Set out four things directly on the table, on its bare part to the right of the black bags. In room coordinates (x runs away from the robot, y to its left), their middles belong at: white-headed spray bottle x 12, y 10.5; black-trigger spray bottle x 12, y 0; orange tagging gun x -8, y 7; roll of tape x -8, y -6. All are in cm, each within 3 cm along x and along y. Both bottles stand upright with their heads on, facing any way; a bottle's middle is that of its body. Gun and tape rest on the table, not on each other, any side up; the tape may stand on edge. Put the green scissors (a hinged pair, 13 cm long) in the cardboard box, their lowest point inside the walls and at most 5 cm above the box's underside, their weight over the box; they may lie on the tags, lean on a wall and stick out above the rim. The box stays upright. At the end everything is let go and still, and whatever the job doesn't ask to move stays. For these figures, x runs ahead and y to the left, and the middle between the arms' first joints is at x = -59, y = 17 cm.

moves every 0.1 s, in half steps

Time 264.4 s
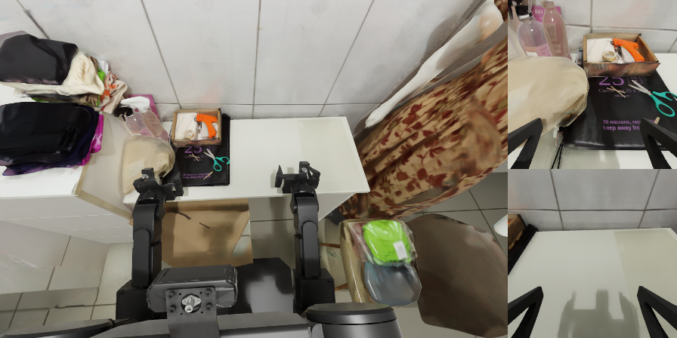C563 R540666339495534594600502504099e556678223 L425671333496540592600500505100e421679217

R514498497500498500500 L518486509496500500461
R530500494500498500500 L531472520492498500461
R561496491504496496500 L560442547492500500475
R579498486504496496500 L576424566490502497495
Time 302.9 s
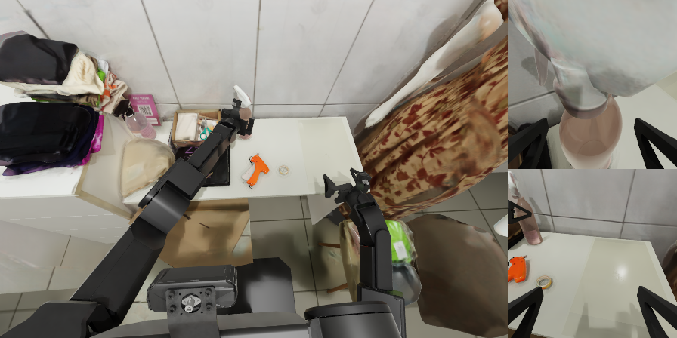C563 R577662332477525594597500524099e591661210 L495670403539538584591500458088e434639298

L476484455
L462466424502498496500
L445466407502494498500
L422460420506478496500
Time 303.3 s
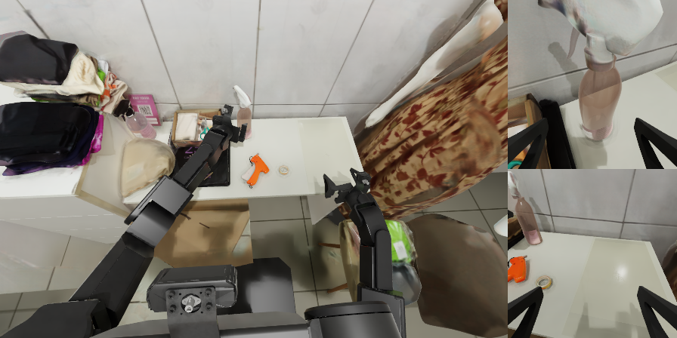C563 R577662332477525594597500524099e591661210 L485667390532541585594501465088e422649289

L401458441506462496500
L388466456502454496500
L378474463502448498500
L372484467500446496500
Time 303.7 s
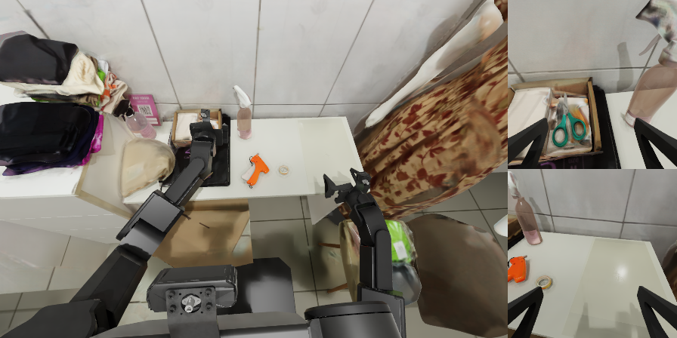C563 R577662332477525594597500524099e591661210 L462662382500540592600501499088e416655280

L374490467498448496500
L367494473498448498500
L363496478498448498500e493514480
L361502484498450498500e493510486
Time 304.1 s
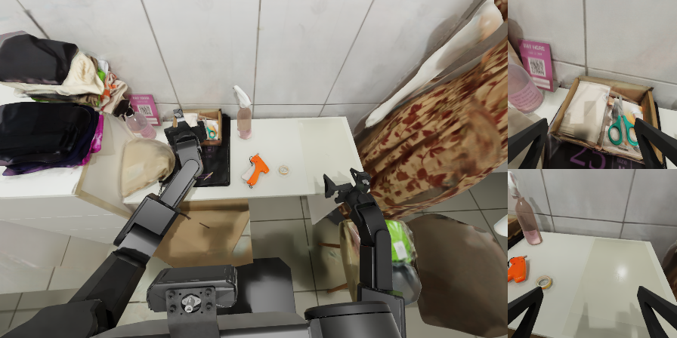C563 R577662332477525594597500524099e591661210 L436658378467539586594501535088e414657278

L363518486496450494500
L364528495494454498500
L358520502496456500500
L363512511498460500500
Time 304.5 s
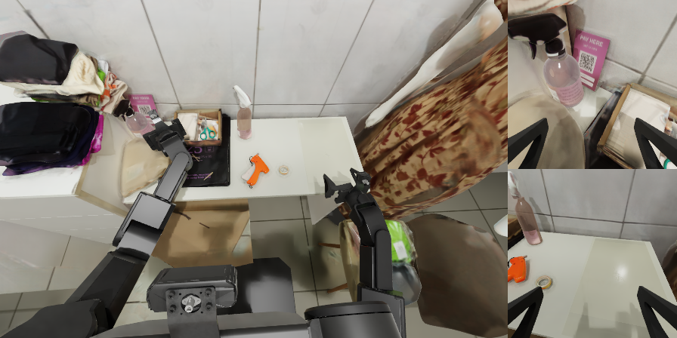C563 R577662332477525594597500524099e591661210 L412662378445542572579500561088e413656278

L371512515498464500500
L407524517496478498500
L433528518496488498500
L464522508496494500500
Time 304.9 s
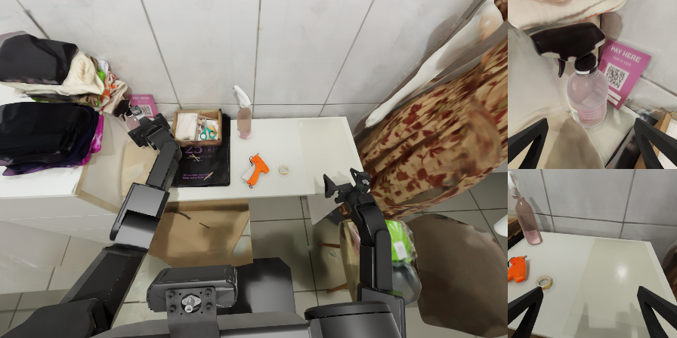C563 R577662332477525594597500524099e591661210 L397664382436541565571500570088e412653281

L478512499496496498500
L490502499
L492498500
L490498497
L490498497
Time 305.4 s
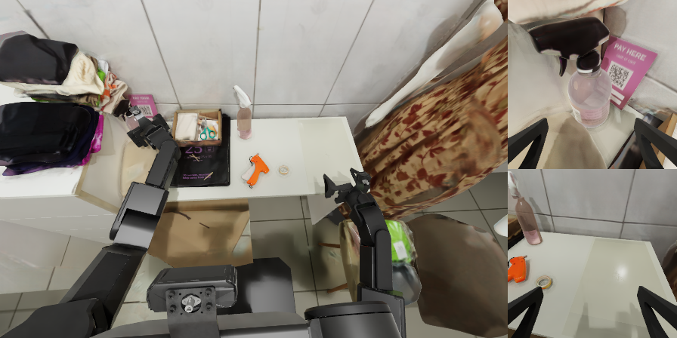C563 R577662332477525594597500524099e591661210 L396665382436542564571501571088e412652282

L490498497
L492500500
hold
hold
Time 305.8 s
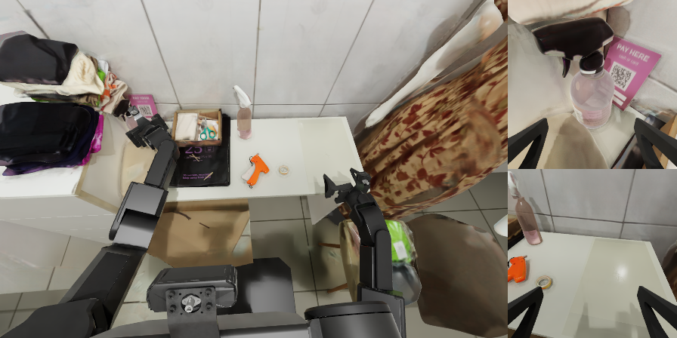C563 R577662332477525594597500524099e591661210 L395665382435543563570500571088e411652282

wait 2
L483510517500498500505
L466520532500498500505
L454532542
L454542544
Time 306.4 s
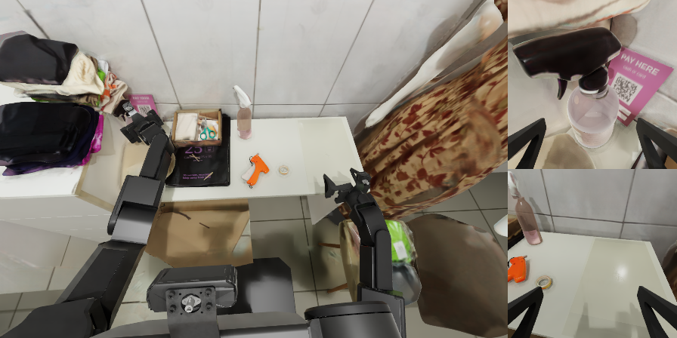C563 R577662332477525594597500524099e591661210 L387667389435540564570499571092e411648286

L456548542
L458550538494498500500
L471542526494498500500
L483538513492498498500
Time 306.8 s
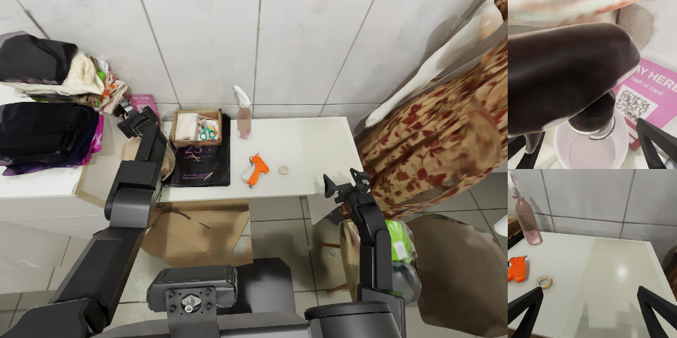C563 R577662332477525594597500524099e591661210 L380671397435540565570499571092e412639294

L492532500492498498500
L496524494494498500500
L498516494
L498516492
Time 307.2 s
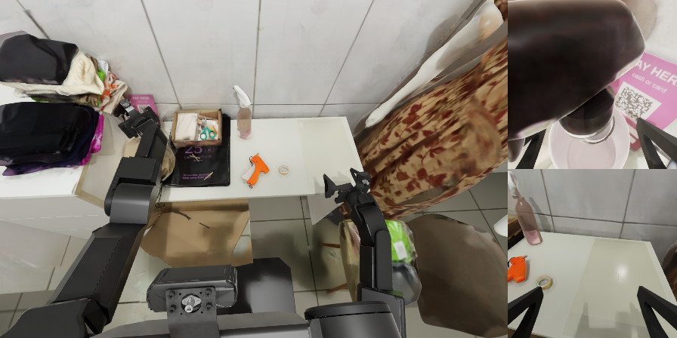C563 R577662332477525594597500524099e591661210 L379673398435541564570500571092e413636295

L498514494
L498514494
L498514494
L498510494
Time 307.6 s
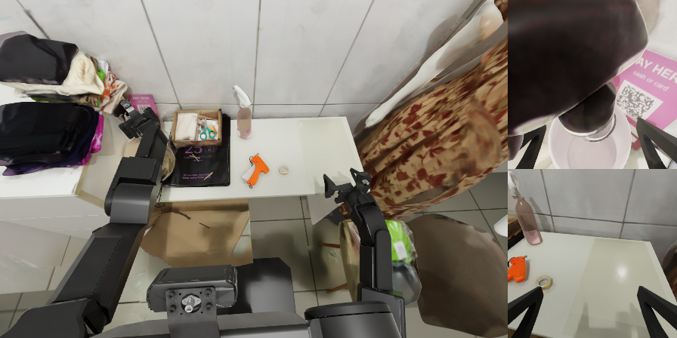C563 R577662332477525594597500524099e591661210 L379674398435541564570500571092e413636295

L498508496
L498506496
L498506496
L498504496
L498504498
L498504498
L498504498
L498504498
L498504498
L498504498
L498502498498500500460
L498502498500500500460
L502498502500502500460
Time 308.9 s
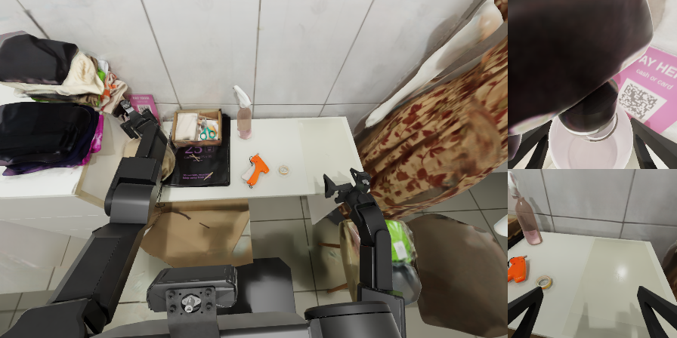C563 R577662332477525594597500524099e591661210 L379674397435542563569500572078e413636295

L502498502500502500460
L500498500500502500460
L500498500502502500460
L522496499
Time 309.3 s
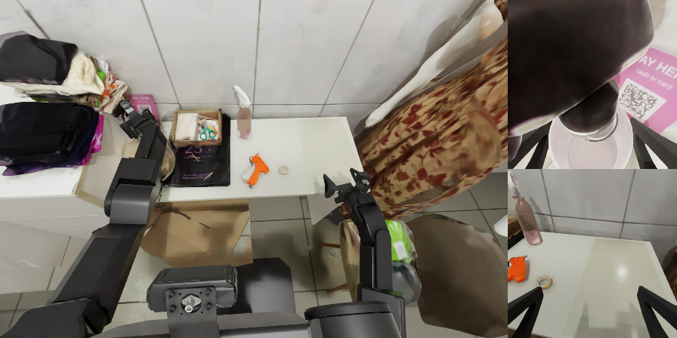C563 R577662332477525594597500524099e591661210 L379674397435542563570500572078e413637295

L546492499
L568458500
L584424505
L581374514508508502490
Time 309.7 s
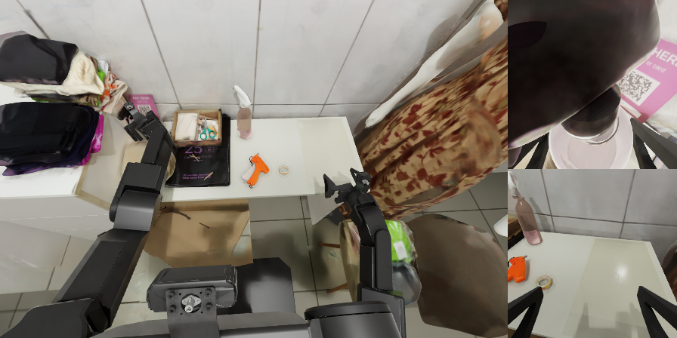C563 R577662332477525594597500524099e591661210 L386673392434549557567503574077e414641292

L569330524512508505490
L579328522518526505490
L589354513520542505490
L592406495518550505490
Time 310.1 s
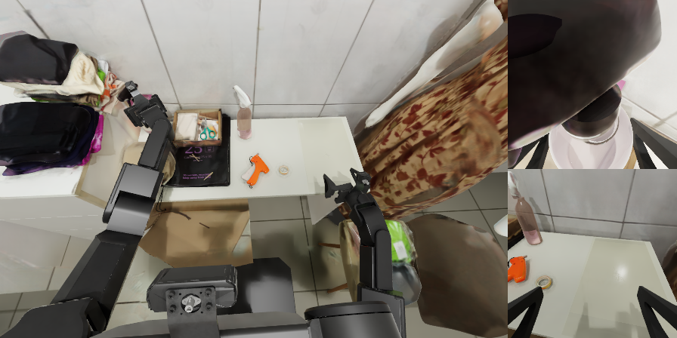C563 R577662332477525594597500524099e591661210 L400650393445546570579501561077e410642290

L601458483510552503490
L605472480508552500490
L605462482510552501490
L601452483512552501490
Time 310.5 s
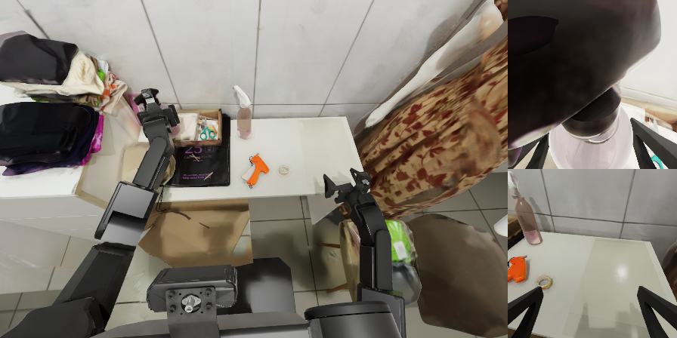C563 R577662332477525594597500524099e591661210 L418652389473547584595501530077e404649281

L599454483512552501490e485514477
R478502507500490500500 L601462480510552501490e489514479
R455502514502478500500 L605468478508550496490
R432504526502464500500 L595466479508548498490
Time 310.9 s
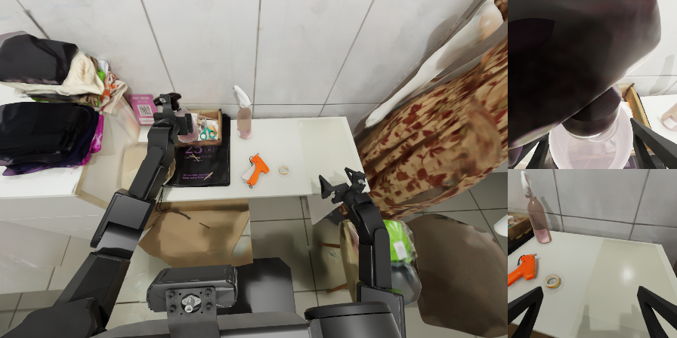C563 R571663333467524591594500534099e592661213 L437652384505546588600500494077e401652277

R420502534502456500500 L595464479508550500490
R418504538502454500500 L603468480510550501490
R416508535502454500500 L611472478508550498490
R418510538502458500500 L613476476506550498490
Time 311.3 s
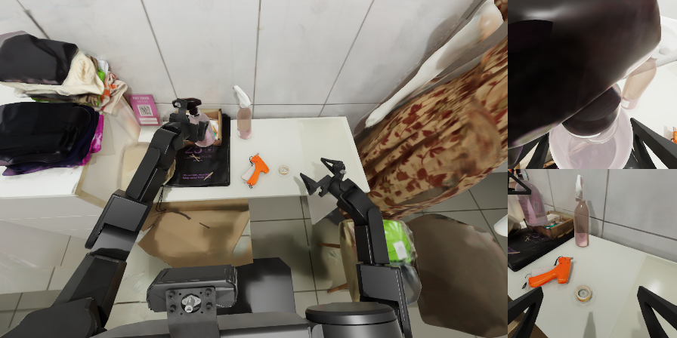C563 R552663338438521576577499563099e597658228 L456653379536546581592498461077e398650276

R420508540500462502500 L611472480508550500490
R420506542500466500500 L607470486508548500490
R419504544500470500500 L607474488508548498490
R417504546500478502500 L611478486506548498490
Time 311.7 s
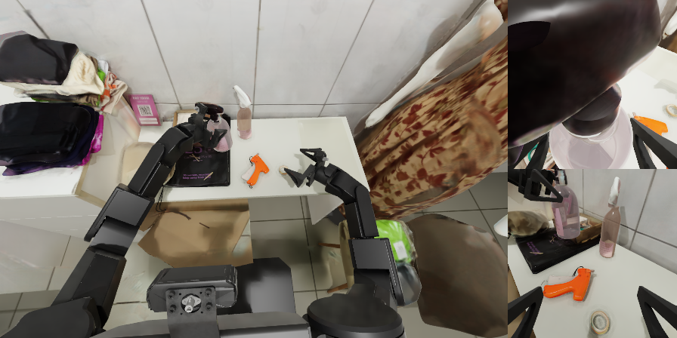C563 R537663346423521560561498579099e595657245 L475653373561545565573499432077e400647281

R409504547498484504500 L619482484504550498490e547472551
R403504545498486502500 L619478484504548498490e555468555
R409502547500490500500 L613478486504546496490
R428498538500492502500 L589478491504536498490
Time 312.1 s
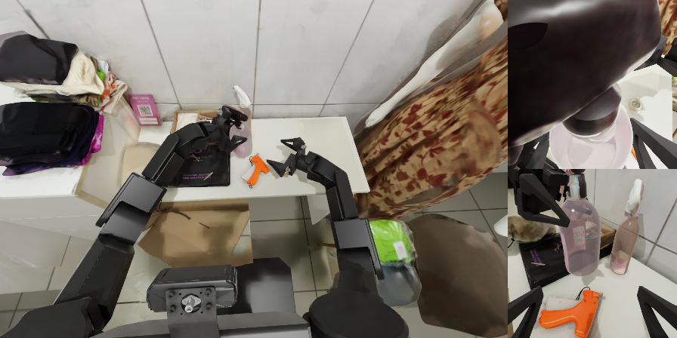C563 R521662354418520553554498584099e587659258 L495655368579544542547499412077e407643289

R444500527498494502500 L566480500502524498490
R471504514 L540480500504514498490
R486502505 L522474505504506498490
R492504502 L516468505506504498490
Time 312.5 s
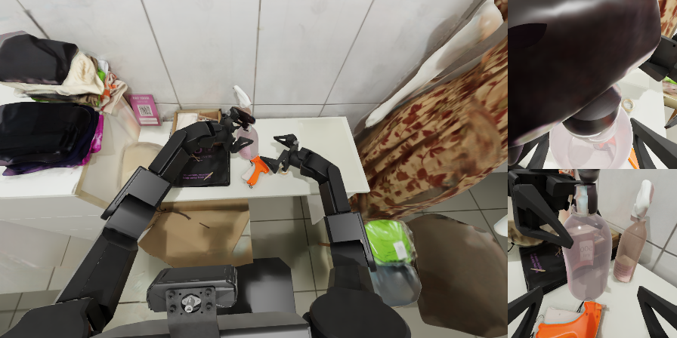C563 R516663357417520552553499585099e584659263 L499657368582545535541498409077e411640292

R492502502 L516466505506504498490
R492502502 L518464503506504498490
R492498502 L518464503506504498490
R496498500 L516472501506504498490
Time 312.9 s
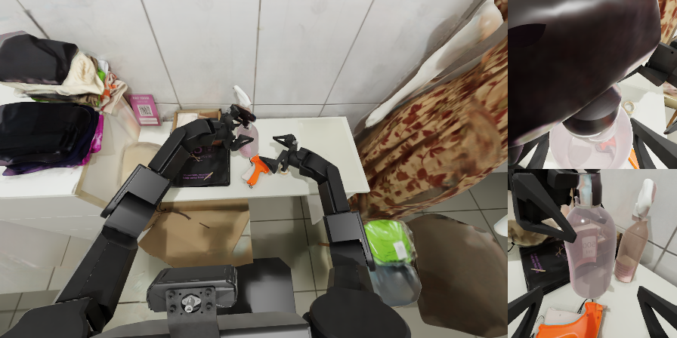C563 R515663357417520552552499585099e583659263 L500654369582544536540499408077e411639293

R498500500 L514482497
L506494496
L504496498
hold
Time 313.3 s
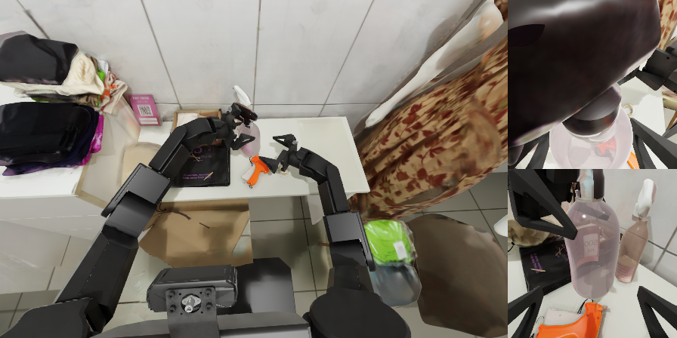C563 R515663357417520552552499585099e583659264 L501652368583543535539500408077e412638294

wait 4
R483504515
R466510528
R446510539
R444512541
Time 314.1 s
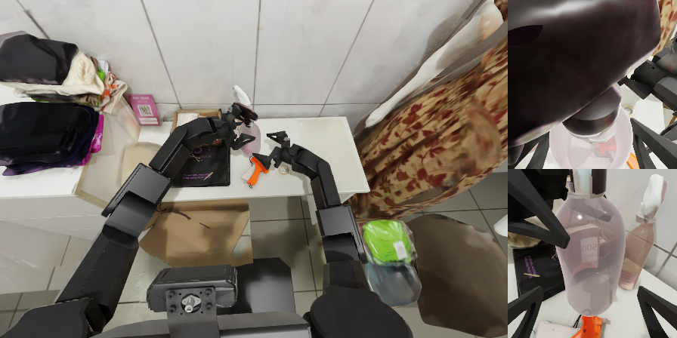C563 R508665362417521552552498585099e578659269 L501652368583543535539500408077e412638294

R446514537
R450514535
R463512524
R475508517
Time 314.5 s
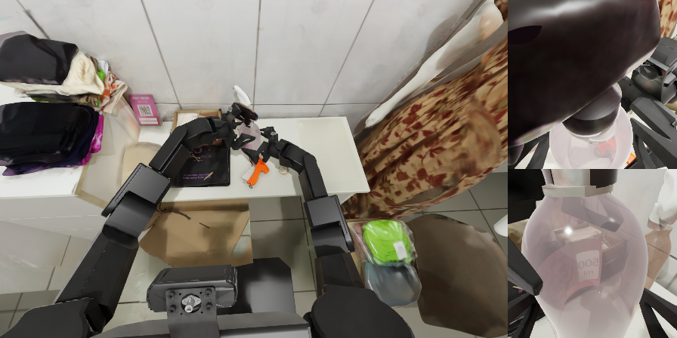C563 R499667368417520551552499585099e570659275 L501652368583543535539500408077e412638294

R492506508
R500502504
hold
R502498502
R502498502
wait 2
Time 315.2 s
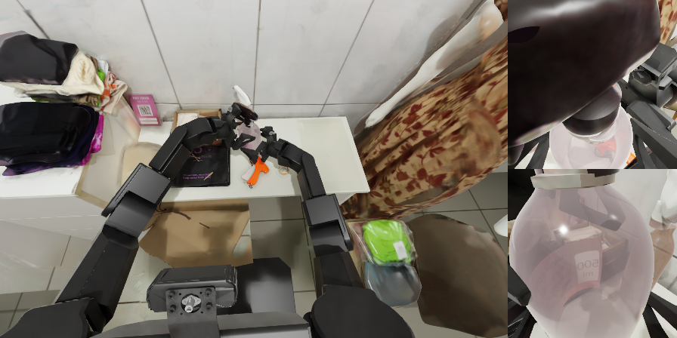C563 R498668369417521551552499585099e570659276 L501652368583543535539500408077e412638294

R502500502500500500460
R502500500500500500460
R502500500500500500460
R502500500500500500460
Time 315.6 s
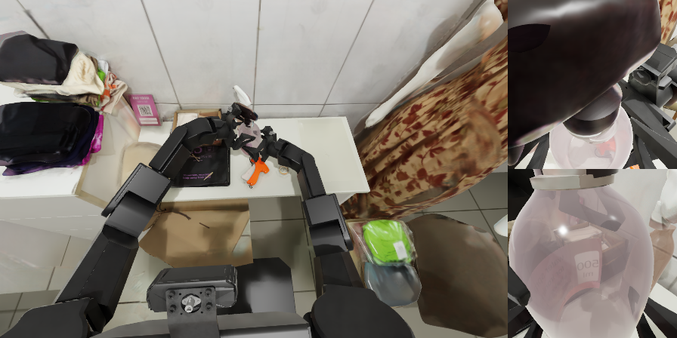C563 R498668369417521551552499585080e570659276 L501652368583543535539500408077e412638294

R502500500500500500460
R502500500500500500460
hold
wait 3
L500500500500500500514
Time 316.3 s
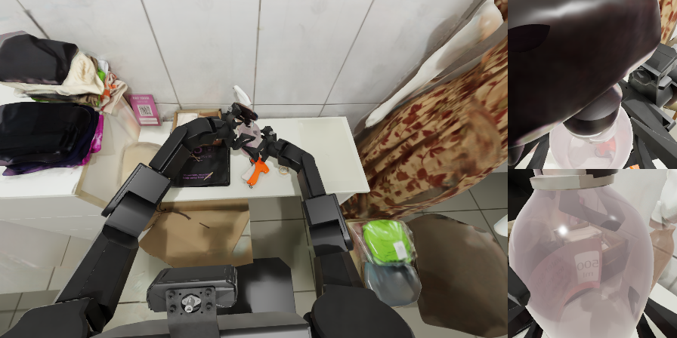C563 R498668369417520551552499585079e570659276 L501652368583543535539500408077e412638294

L498500500500500500510
L500500500500500500509
R500494500 L498508500
R498490500 L496514500
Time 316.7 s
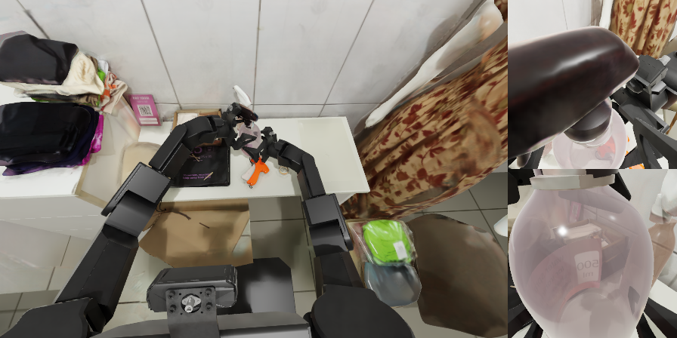C563 R498669369417522551553500585079e570659276 L502650368583542535538501408085e411638294

R498490500 L496514500
R498492500 L472500490
R498492500 L451486479
R515498511502510500490 L416472463500494498500
R533502522500520500490 L390464460500488498500
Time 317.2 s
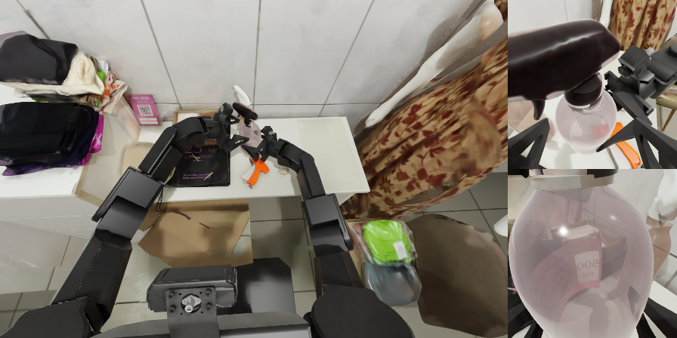C563 R499668371419522555556499583079e570659275 L492647364582544536541499409085e404640289

R556510531500530502490 L383472446502476500500
R574514540500540502490 L387480440504464500500
R574518546500544502490 L404492429504462498500
R562516547500544502490 L412502433504460500500
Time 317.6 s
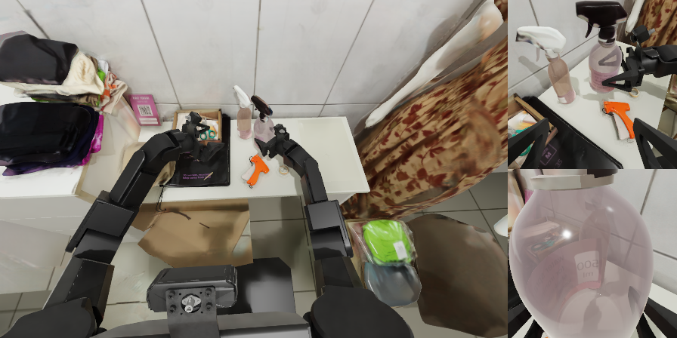C563 R514672380439522576577498563079e569662272 L470645355570544557564498423085e389648271

R535514548500542504490 L419498437504460500500
R517512549500542506490 L419498439504458500500e481548403
R507522548498542506490 L435498450504466500500e490540421
R503526552498544504490 L452498457502476498500
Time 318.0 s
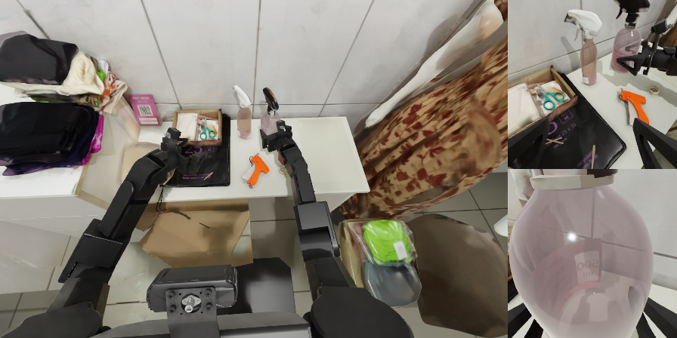C563 R521675390466521592593497535079e560665272 L456647346552543574582499443085e385656256

R497524558498544504490 L473496477502488500500
R493518560500542506490 L484494491
R491536560500538504490 L490502497
R493562558496536504490 L490502499
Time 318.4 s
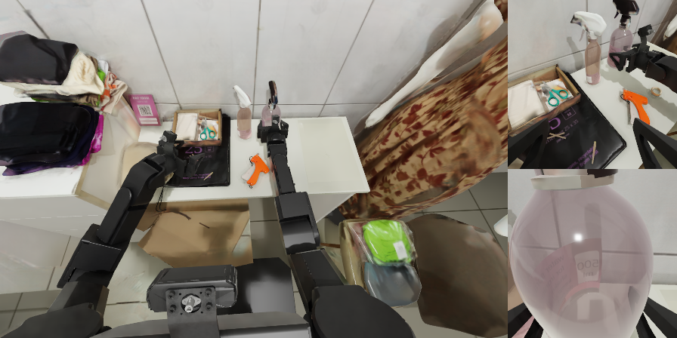C563 R522677402495517599600499505079e546663280 L455645344550542576584499445085e385657253

R492578538492520502490 L490502499
R487580517490506501490 L490502499
R496562502492502500490 L492504498
R496542502492502502490 L496502498
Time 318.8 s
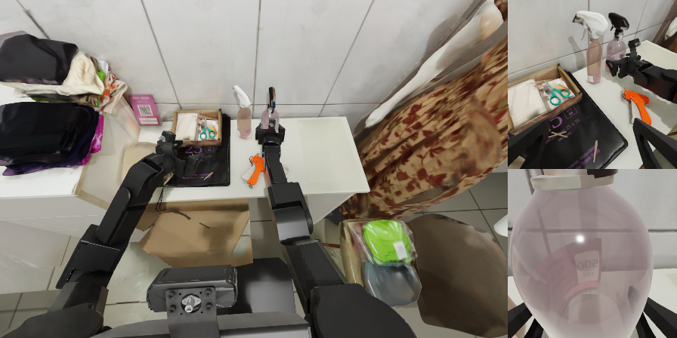C563 R522689405502520598600499499079e541658287 L454646344549543576584499446085e385657253

R490512503
R490504503
R490504501
R490504501
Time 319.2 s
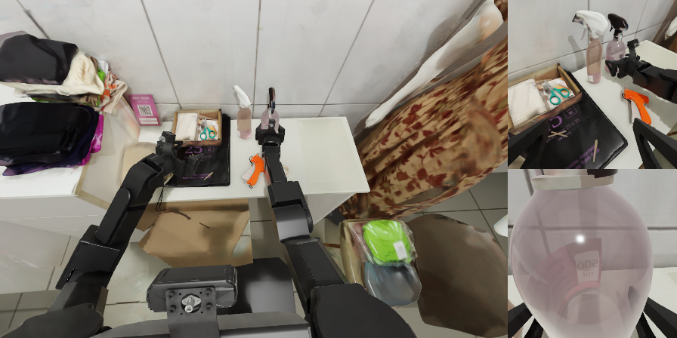C563 R522690406502520598600498498079e541657288 L454646344549543576584499446085e385657252

R490502501
R490502499
R490502499
R494502500
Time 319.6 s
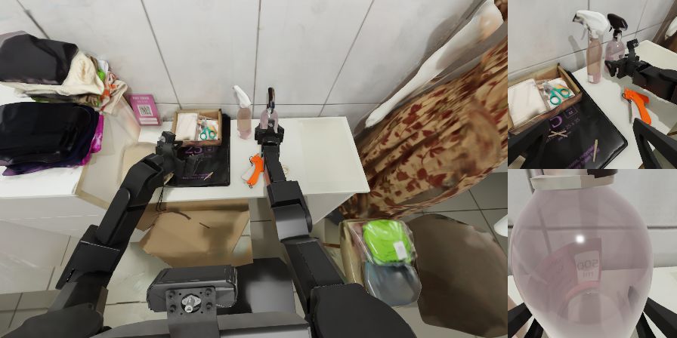C563 R521690406502521598600499499079e540657288 L454646344549543576584499446085e385657252

hold
hold
hold
R500502500500500500521
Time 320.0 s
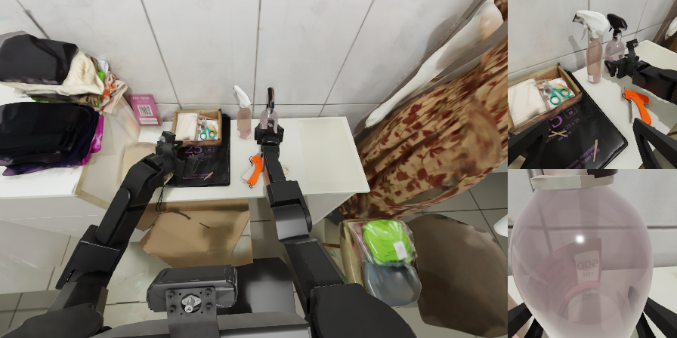C563 R521690406501521598600500499080e540657288 L454646344549543576584499446085e385657252

R500502500500500500521
R502502500500500500520
R500506496
R500510494
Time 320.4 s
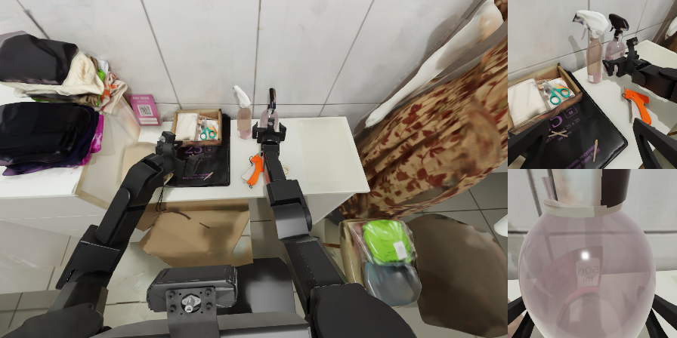C563 R521688407502520598600500499098e540657288 L454646344549543576584499446085e385657252

R500510494
R500508496
R501502476
R501498454
R500484424
R501472408
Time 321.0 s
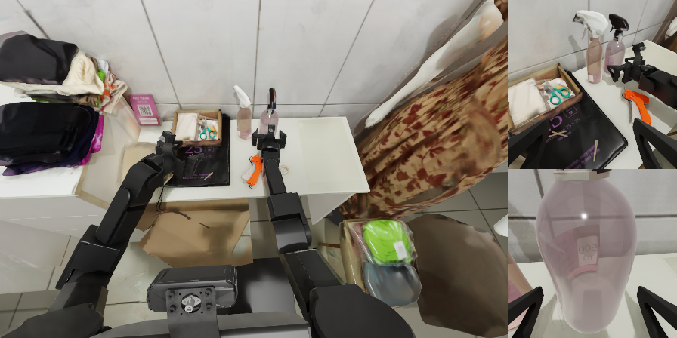C563 R521691396502524597600501498098e541665277 L454646344549543576584499446085e385657252

R521432413510498497500
R538404422510498497500
R559386443512500495500
R564388457512500495500e566510460
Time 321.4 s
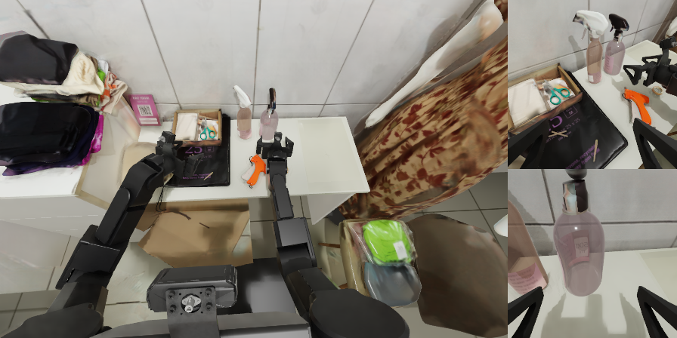C563 R527678381501523597600502498098e546674261 L454646344549543576584499446085e385657252

R550416469508500496500e555502475
R537438474506500494500
R517474483
R509492490
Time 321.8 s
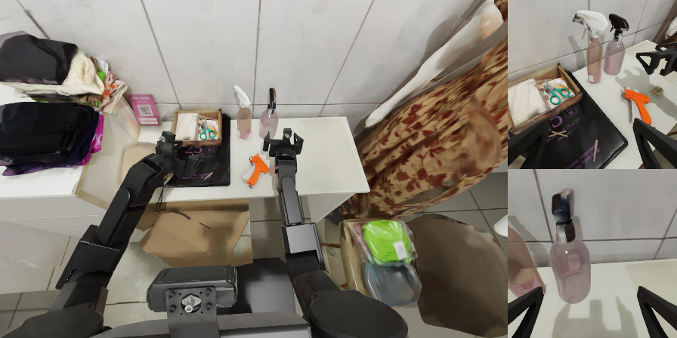C563 R531668378501520598600501498098e551674258 L454646344549543576584499446085e385657252

R510498497
R510500497
R510500497
R510500497
R506502498
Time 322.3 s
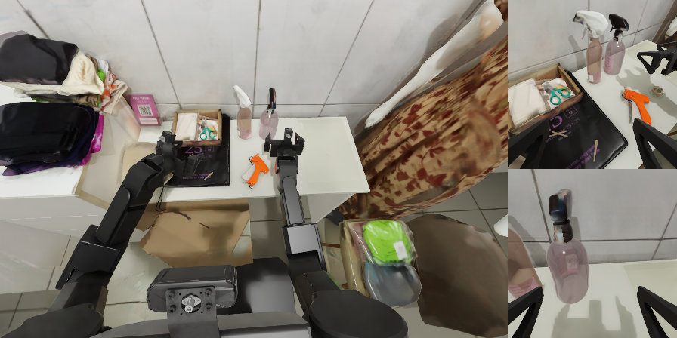C563 R533668377502520598600500498098e552674258 L454646344549543576584499446085e385657252

hold
hold
hold
hold
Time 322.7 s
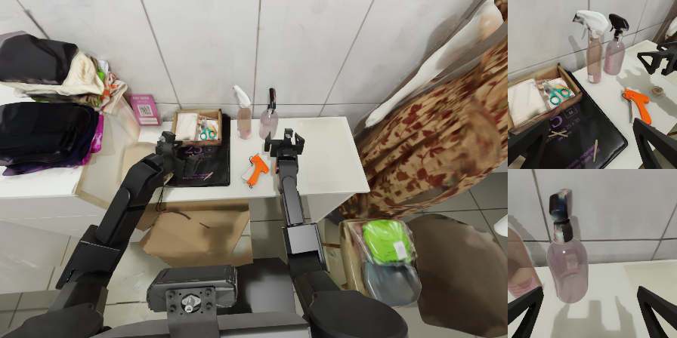C563 R533668377502520598600500498098e553674258 L454646344549543576584499446085e385657252

hold
hold
hold
hold
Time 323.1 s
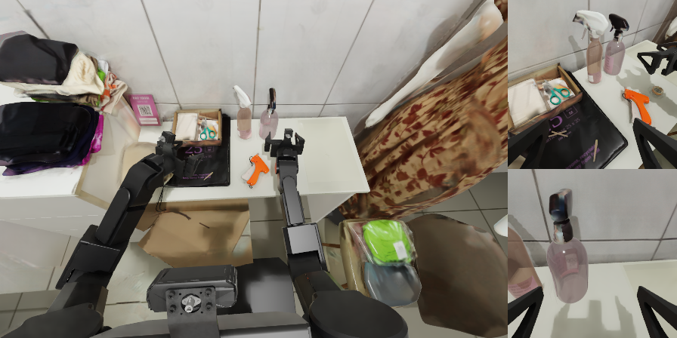C563 R533668377502520598600500498098e553674258 L454646344549543576584499446085e385657252

hold
hold
hold
hold
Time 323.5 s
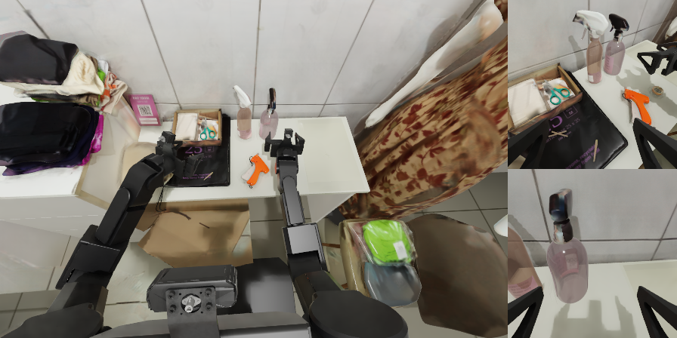C563 R533668377502520598600500498098e553674258 L454646344549543576584499446085e385657252

hold
hold
hold
